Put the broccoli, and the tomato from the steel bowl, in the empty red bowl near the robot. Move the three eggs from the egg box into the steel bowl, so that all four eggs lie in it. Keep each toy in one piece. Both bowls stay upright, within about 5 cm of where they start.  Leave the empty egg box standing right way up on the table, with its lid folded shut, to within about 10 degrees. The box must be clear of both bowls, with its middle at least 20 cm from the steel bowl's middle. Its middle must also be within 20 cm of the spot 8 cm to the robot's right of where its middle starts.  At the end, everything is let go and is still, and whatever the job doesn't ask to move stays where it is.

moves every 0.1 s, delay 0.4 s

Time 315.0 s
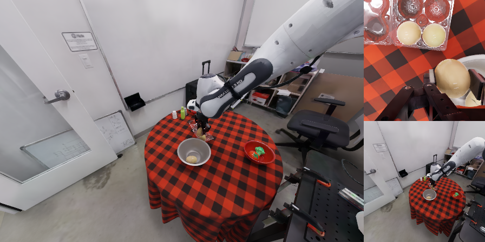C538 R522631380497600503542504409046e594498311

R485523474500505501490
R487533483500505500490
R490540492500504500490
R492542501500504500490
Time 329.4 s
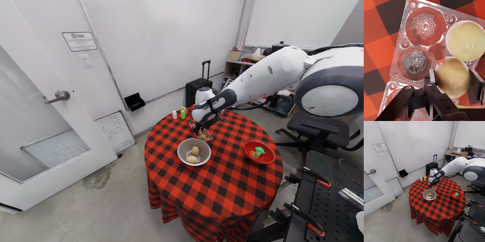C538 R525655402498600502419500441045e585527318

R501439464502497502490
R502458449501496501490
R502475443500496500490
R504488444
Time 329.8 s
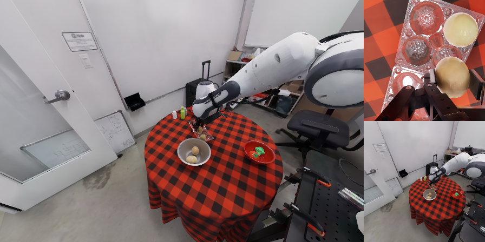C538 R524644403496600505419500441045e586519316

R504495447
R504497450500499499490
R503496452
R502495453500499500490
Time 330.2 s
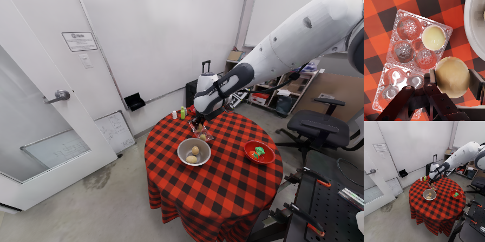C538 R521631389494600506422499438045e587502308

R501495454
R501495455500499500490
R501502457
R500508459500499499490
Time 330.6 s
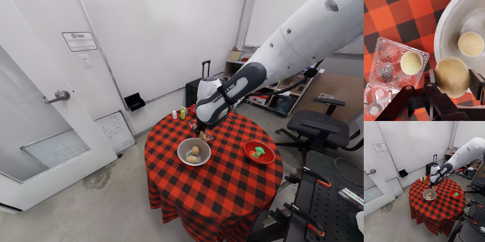C538 R521632375495600504423499436045e587496302

R500512465500499499490
R500521480499499498490
R500526493
R499529505500501498490
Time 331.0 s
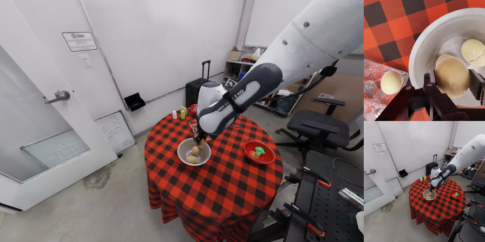C538 R520633358495600503424498435045e587491296

R498530510
R495528512500501498490
R492524513
R490521514
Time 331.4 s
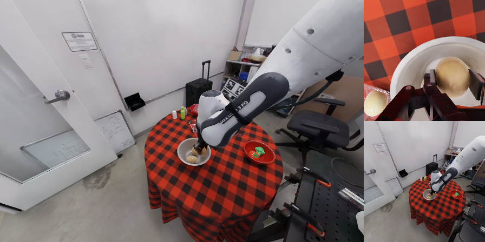C538 R522639350498600501425499433045e585492294

R490518513
R491517513
R491516513500501500490
R491516513
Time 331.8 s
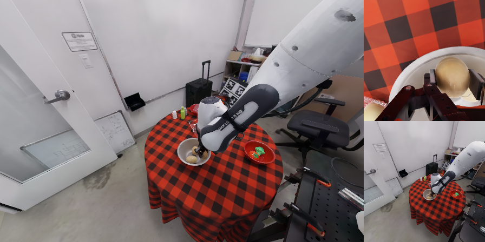C538 R523644349500600500426500433045e583495295

R491515513
R492512512
R492509512
R492507512
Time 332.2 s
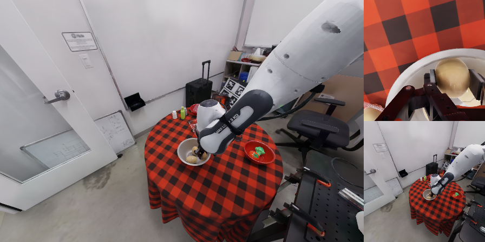C538 R523648350501600499426500433045e581498296

R493506511
R493506511
R494506510
R496505507
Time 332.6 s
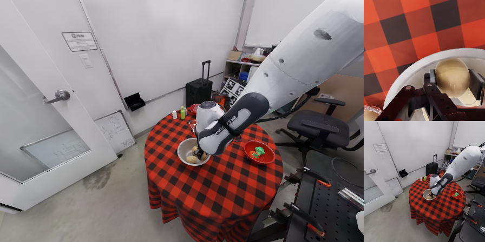C538 R522649350501600499426500433045e581500297

R498503503
hold
hold
R500498498
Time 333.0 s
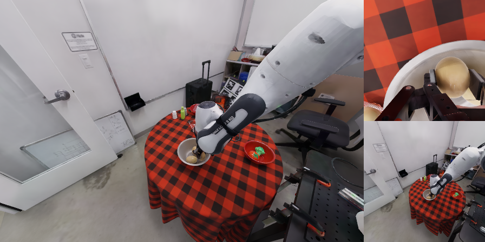C538 R521650352500600500425500433045e580501298

R501498498
R501498498
R501498497
R501498497
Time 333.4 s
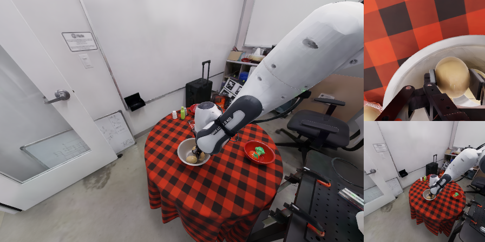C538 R520652353500600500425500434045e580503298

R501498498
R501498498
R501498498
R501498499500500500517
R501498499500500500517
R501498499500500500517
R501498500500500500510
R502498500
R502499500
R502500500
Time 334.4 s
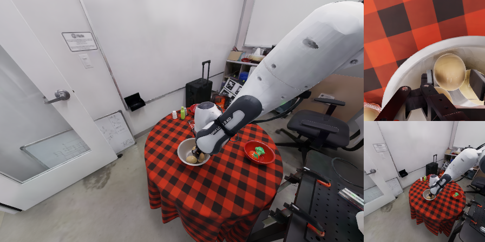C538 R520651353500600500425500434056e580502298

R502500500
hold
hold
hold
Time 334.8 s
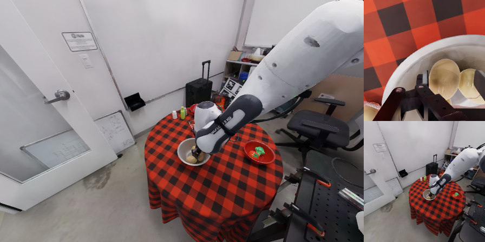C538 R520651353500600500425500434061e580502298

hold
hold
hold
hold
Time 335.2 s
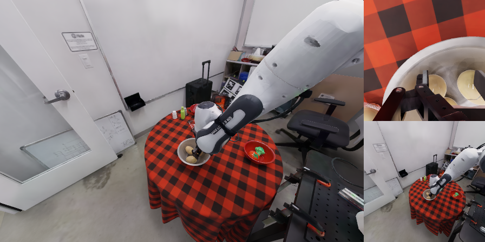C538 R520651353500600499425500434061e580502298

hold
R500488500
R500476500
R503464512500502500500
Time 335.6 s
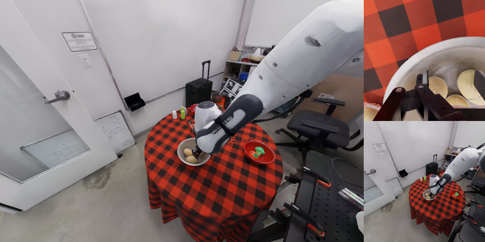C538 R521651353500600500425500434061e580501298

R507456523500504500500
R510466535500510500500
R513479542500516500500
R510493536500516500500
R507504539500517500500
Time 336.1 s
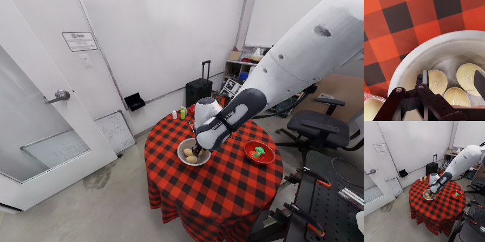C538 R520645355500600500424500435061e582499297

R504510541500519501500
R501512538500517501500
R500514540501516501500
R499515538501515500500
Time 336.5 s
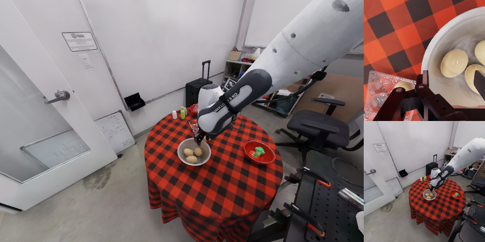C538 R526636367499600501415500447061e585495299

R498515535501514500500
R497514531500513500500
R496513524500509500500
R496512521500508500500
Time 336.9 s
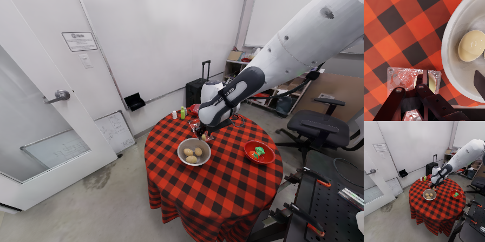C538 R529637377498600502408499461061e586498302

R496511519500507500500
R496511518500506500500
R496511517500506500500
R496511516500505500500
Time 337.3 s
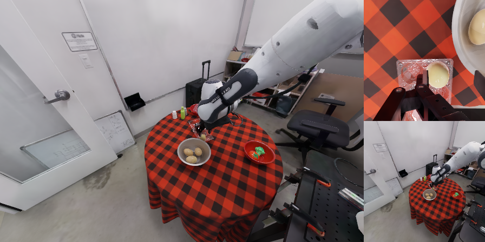C538 R530638383498600502405499470061e585501305

R497511516500505500500
R497511515500505500500
R497510513500504500500
R496510510
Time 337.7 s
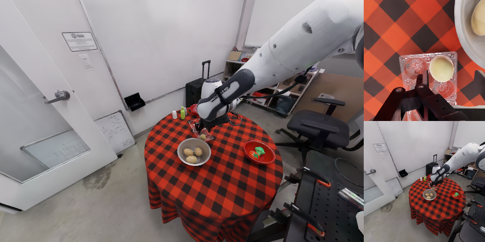C538 R530638387498600502403499476061e585503306

R495510508
R495510506
R496509505
R497507504
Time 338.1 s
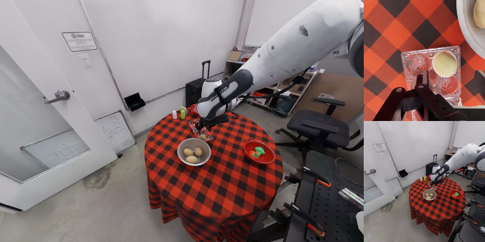C538 R530638389498600503402498479061e585504307

R498503503
hold
R499498500
R500498498
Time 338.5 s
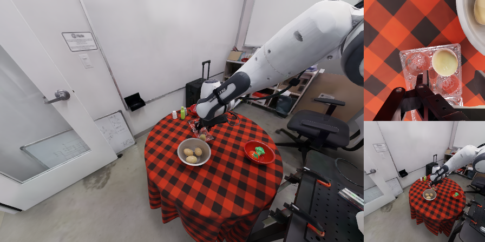C538 R530641390498600503402499480061e584506308

R500498497
R501499497
R501499497
R501499497
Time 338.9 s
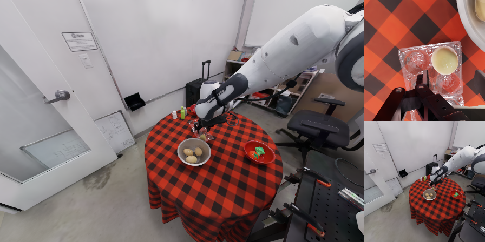C538 R529641391498600503402499480061e584508309

R501499497
R501499498
R502498498
R502498498
R502498499
R501498499
R501498499
R501498499
hold
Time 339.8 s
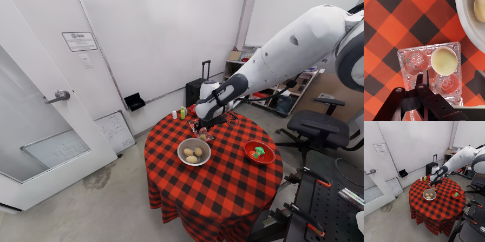C538 R529641391498600503402499480061e584508308

hold
hold
hold
hold
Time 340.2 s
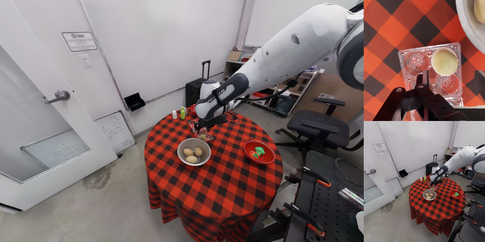C538 R529641390498600502402498480061e584507308

R499509501
R499516501499500499500
R499524502
R499528503
R498529505500500498500
R496527508
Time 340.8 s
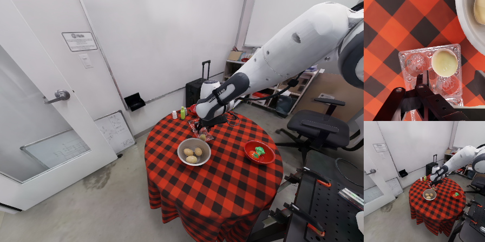C538 R529641390498600502402498481061e584507309

R494522510
R493520510501500500500
R493518510
R493518509
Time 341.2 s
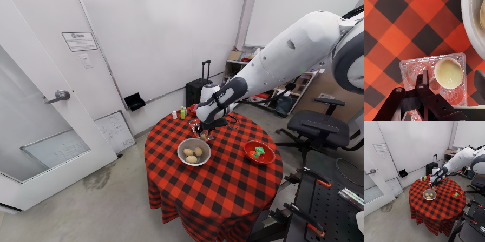C538 R531646388499600500402499481061e584509309

R494518509501500500500
R494518509
R494515509
R494513509
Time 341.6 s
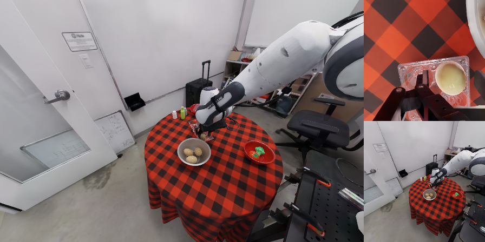C538 R531650388500600499402500480061e583512310

R494510508
R494509508
R494508508
R494508508
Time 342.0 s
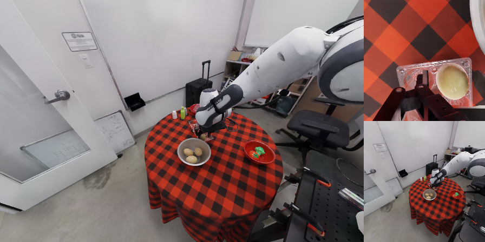C538 R531652388500600499402500480061e583514311

R495508507
R497507505
R498504503
R499501502
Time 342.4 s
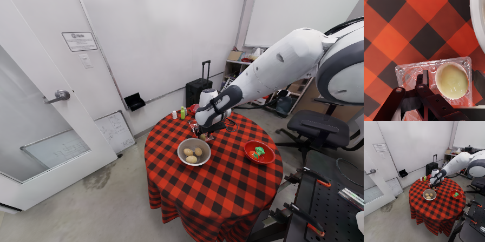C538 R530653389500600499402500480061e583516312

hold
R501498500
R502498500
R502498499
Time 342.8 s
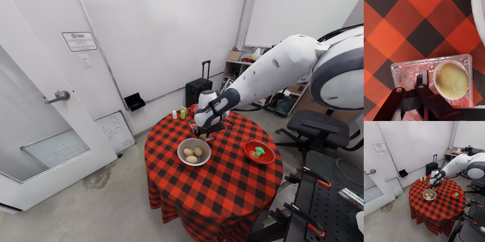C538 R529655390500600500402500480061e582518312

R502498499
R502498499
R502498499
R502498499
R501499498
R501499498
R501499498
R501499498499500499460
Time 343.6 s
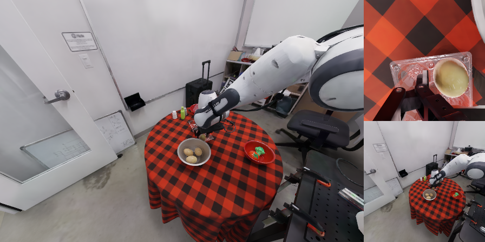C538 R529655391500600500402500480061e582518312

R501499498499500499460
R501499498499500499460
R501499498499500499460
R501499498499500499460
R501499498499500499460
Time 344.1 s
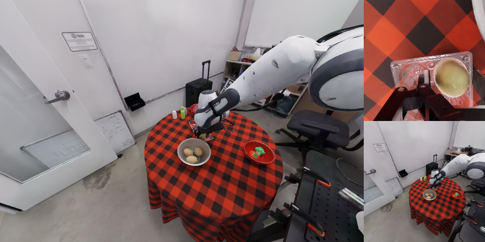C538 R529655391500600500402500480053e582518312

R501499498499500499460
R501499498
hold
hold
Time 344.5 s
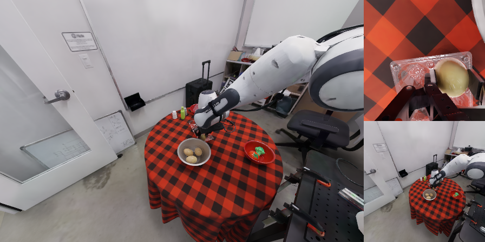C538 R529655391500600500402500480044e582518312

hold
R500487501501500501490
R499476501502500502490
R500456500503495503490
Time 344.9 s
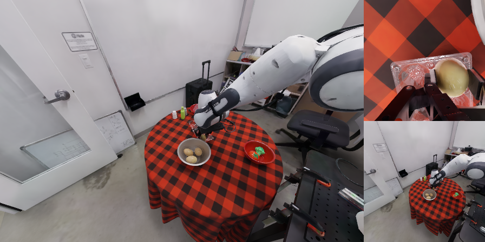C538 R529655390501600499402501480044e582518312

R500440498504491503490
R498437483505485503490
R497440467505481503490
R496459453503481502490
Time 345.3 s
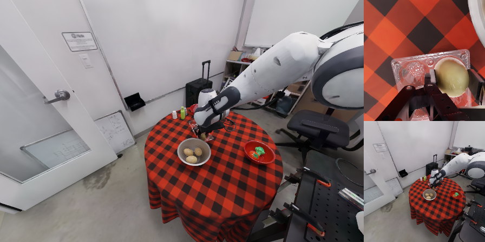C538 R529650391500600500402500481044e583514311

R495477447503481502490
R495490448502483501490
R494498451503483501490
R493500453503483501490
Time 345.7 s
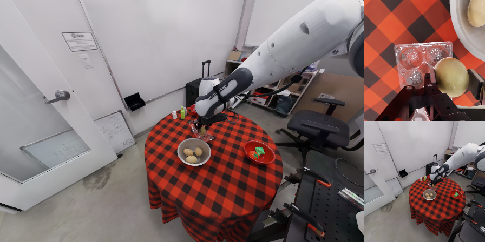C538 R527634387497600503404498470044e585503306

R492500456503484502490
R491505457502483502490
R490511459501483501490
R491514464501484501490
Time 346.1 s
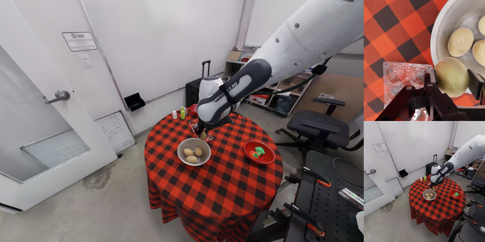C538 R524631371498600502410499457044e587493299

R493523479501486500490
R494528492501488500490
R495532503501490501490
R494533508501491501490
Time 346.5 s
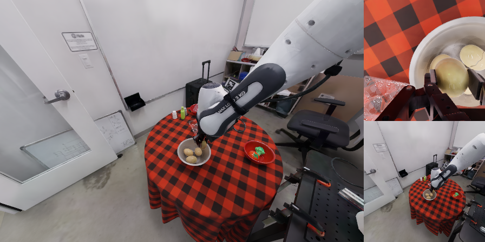C538 R522634355498600501417499444044e586491294

R491530510501492501490
R488526511501494502490
R487522512502495502490
R487519511502496503490
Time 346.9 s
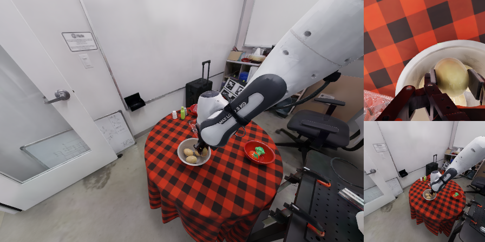C538 R523640350501600499421500438044e584493294

R487518511502496503490
R487518510501496503490
R487518510501496503490
R488517510501496503490
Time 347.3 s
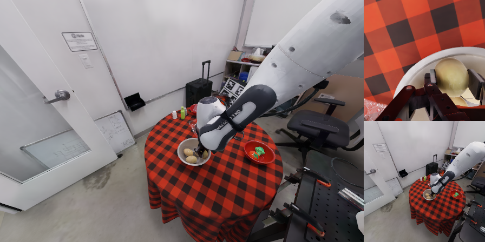C538 R524645350503600499423501437044e582496295

R489514510501496503490
R489512510501497503490
R489510509501497503490
R489508508501497503490
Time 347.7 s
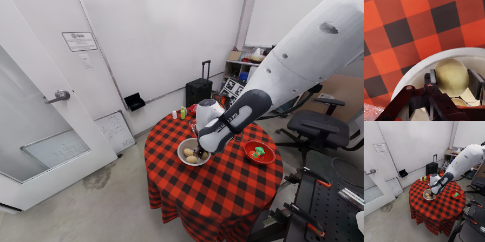C538 R523648350503600498423501436044e581498296

R489508508501497503490
R489508508501497503490
R491507508501497502490
R494506506501498502490
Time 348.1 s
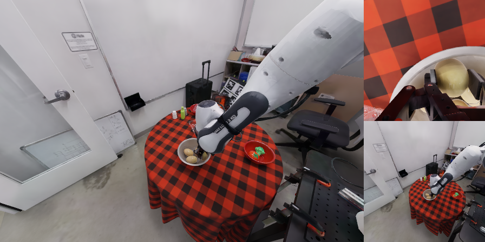C538 R523649351503600498423501436044e581500297

R497504504
R498501501
hold
R500497499
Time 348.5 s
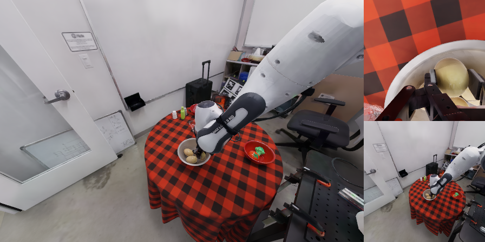C538 R521650352501600499424500435044e581501298

R501497499
R502498499
R502498499
R502498499
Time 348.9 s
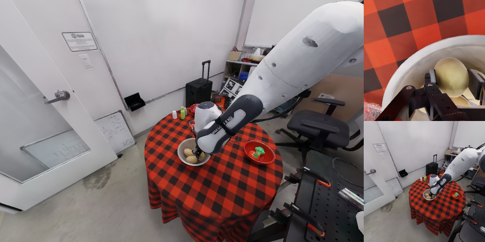C538 R520651353500600499425500434044e580502299

R502498499
R502498499
R502498499
R502498499500500499518
R502498499500500499518
R502498499500500499518
R502498499500500499511
R502498498
R502499498
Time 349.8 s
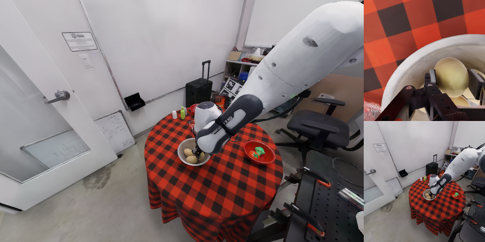C538 R520651353500600499425500434047e580502299

R502499498
R502500499
hold
hold
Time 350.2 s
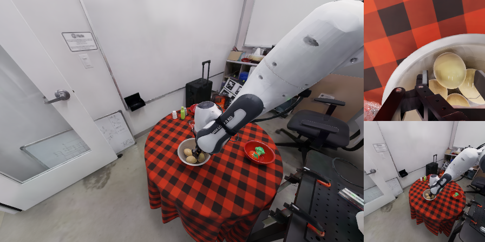C538 R520651353500600499425500434061e580502299

hold
hold
hold
hold
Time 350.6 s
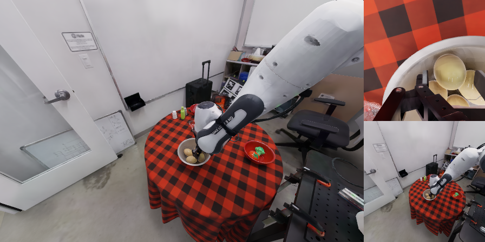C538 R521651353501600500425500434061e580502299

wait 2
R499487500
R499474500
R502460511502501501500
R506452522503502502500
R512463533507505505500
